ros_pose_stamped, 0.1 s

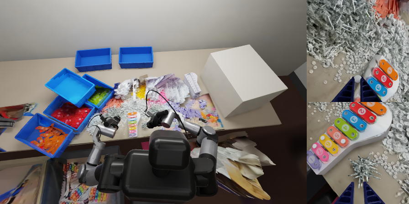R 385 82 106, 17 59 -79, 82 -53 -22, 15. L 398 326 112, 59 0 -80, 68 -53 51, 10. Camera -49 38 1284, 48 0 -88, 4 -100 2
right_pose: {position: {x: 0.3851, y: 0.0822, z: 0.1063}, orientation: {x: -0.846, y: -0.422, z: -0.219, w: 0.239}}
right_gripper: {position: 0.0151}
left_pose: {position: {x: 0.3980, y: 0.3257, z: 0.1121}, orientation: {x: 0.830, y: 0.461, z: 0.273, w: 0.153}}
left_gripper: {position: 0.0098}

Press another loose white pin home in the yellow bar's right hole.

right_pose: {position: {x: 0.3949, y: 0.0510, z: 0.1100}, orientation: {x: -0.872, y: -0.397, z: -0.189, w: 0.213}}
right_gripper: {position: 0.0163}
left_pose: {position: {x: 0.3985, y: 0.3076, z: 0.1117}, orientation: {x: 0.844, y: 0.419, z: 0.299, w: 0.147}}
left_gripper: {position: 0.0000}
